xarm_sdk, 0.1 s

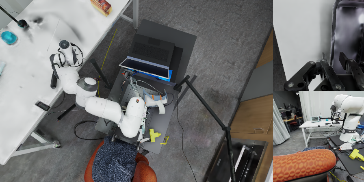R 756 -335 25, 33 -8 -94, 91 -24 34, 35. Camera -43 61 1273, 9 -23 -97, -94 -34 0
arm.set_servo_cartesian([755.7, -335.2, 25.4, 159.9, -0.3, 75.5])
arm.set_gripper_position(334)

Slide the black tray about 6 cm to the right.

arm.set_servo_cartesian([753.7, -334.9, 26.3, 160.2, -0.3, 75.5])
arm.set_gripper_position(304)
